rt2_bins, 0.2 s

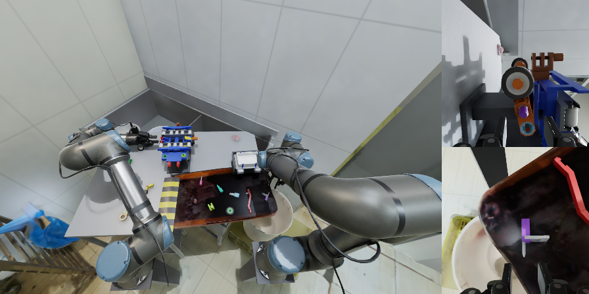R 347 -372 74, -32 16 -93, 47 89 -1, 30. L 680 326 97, 1 -100 0, 0 0 100, 42. Camera -92 -51 951, 63 -4 -77, -4 -100 2

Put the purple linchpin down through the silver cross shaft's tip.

0 125 130 119 128 128 128 169 128 128 128 128 128 128 134
